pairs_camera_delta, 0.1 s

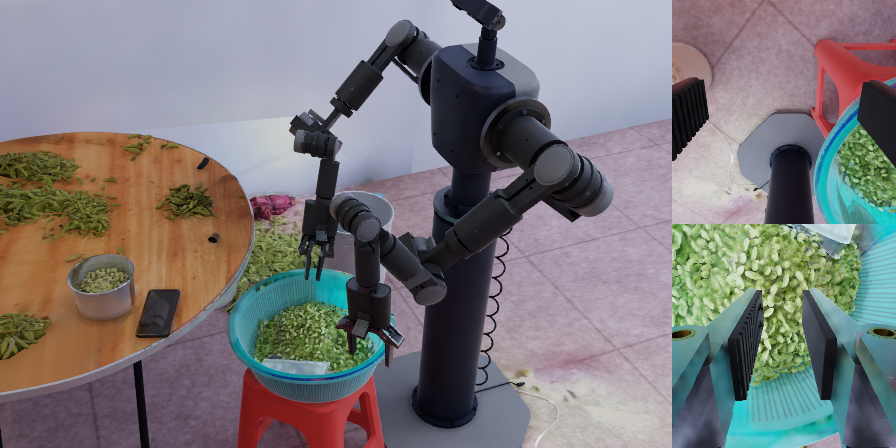R -60 129 1938, -15 95 29, -97 -10 -20, 22. L 73 281 1585, 5 82 57, -88 -23 41, 75. Camera 1157, 0 -83 -56

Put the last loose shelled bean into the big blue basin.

R: position x=-1 y=-5 z=-1 rotation rx=+0.0 ry=-0.2 rz=+0.0 grip=+2 | L: position x=+0 y=+0 z=+0 rotation rx=+0.0 ry=+0.1 rz=+0.0
